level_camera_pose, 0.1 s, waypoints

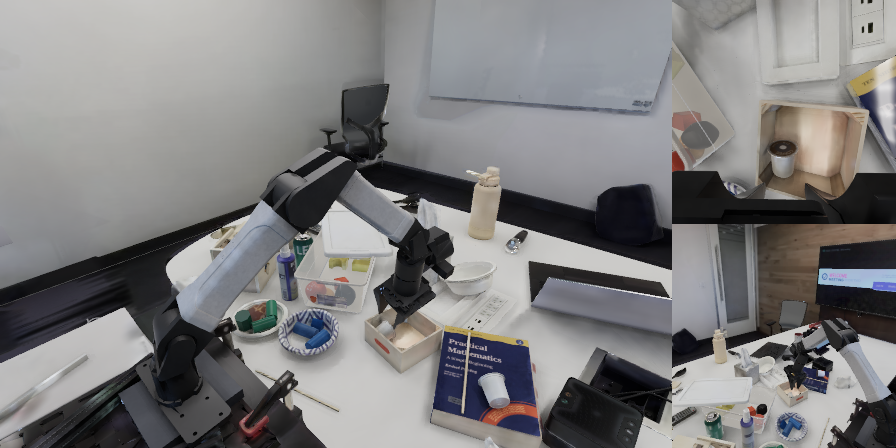R 99 570 659, 0 94 34, 59 27 -76, 47. Camera 663, -2 44 90, 100 4 0
R525643415500594534559527424047

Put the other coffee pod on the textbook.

R523651416496593536559532425047
